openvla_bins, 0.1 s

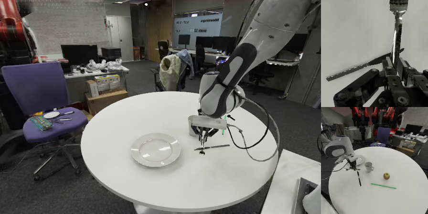R 213 165 784, 1 88 48, -97 -11 22, 14. Camera 567, -1 -90 -44

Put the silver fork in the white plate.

112 131 123 130 155 140 0
